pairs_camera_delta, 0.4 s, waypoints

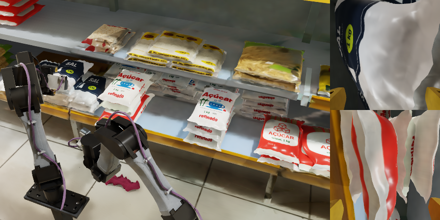R -210 71 1299, 24 -62 75, -2 -77 -63, 74. L -468 -125 1423, 24 -6 97, -11 99 9, 69. Camera 958, -1 -77 -64

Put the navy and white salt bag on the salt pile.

R: position x=+1 y=+0 z=+0 rotation rx=+0.2 ry=+0.1 rz=+0.2 grip=-1 | L: position x=-1 y=+16 z=-51 rotation rx=-5.6 ry=-5.4 rz=-7.8 grip=+1
